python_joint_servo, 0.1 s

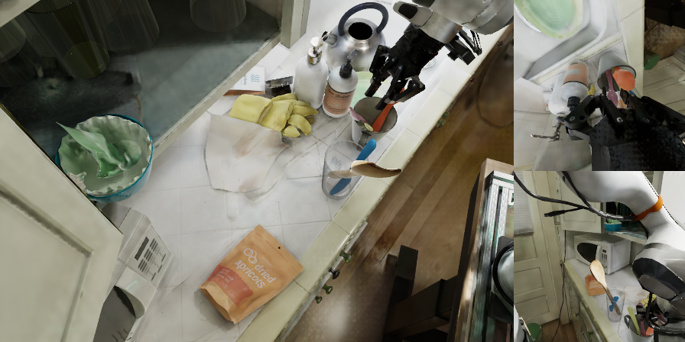R joints -7 6 -38 -138 45 127 -120, 392 -245 136, 28 42 -86, -69 72 12, 40. Camera 432 353 870, 17 -42 -89, -93 -36 0
arm.servo_j([-0.114, 0.098, -0.662, -2.415, 0.789, 2.220, -2.096])
arm.gripper.move(0.040)

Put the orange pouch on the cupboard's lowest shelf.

arm.servo_j([-0.101, -0.113, -0.650, -2.445, 0.613, 2.219, -1.889])
arm.gripper.move(0.039)
